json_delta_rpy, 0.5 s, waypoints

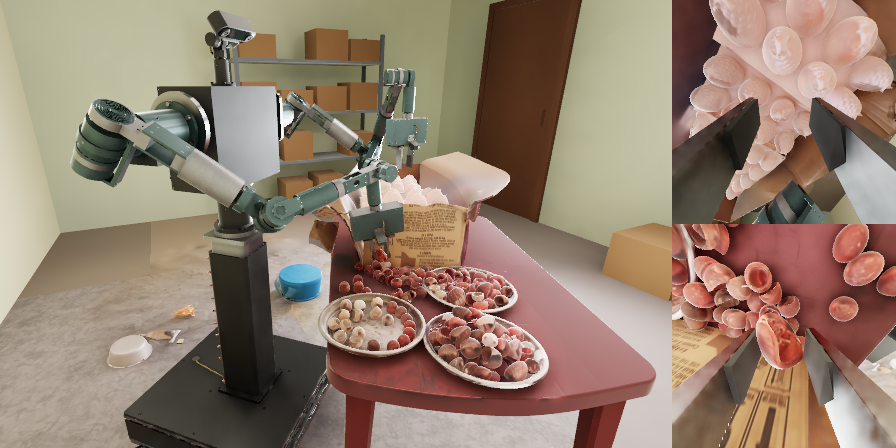R 437 109 100, 7 20 -98, -87 -47 -16, 35. L 450 374 327, 0 0 -100, -58 -82 0, 40. Camera 672 -925 578, -32 88 -34, 94 34 0

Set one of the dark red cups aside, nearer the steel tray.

{"right": {"position": {"x": 22.3, "y": -62.2, "z": -50.7}, "rotation": {"roll": -8.0, "pitch": 2.1, "yaw": -0.8}, "grip": 0.40}, "left": {"position": {"x": 0.0, "y": -0.2, "z": 0.1}}}
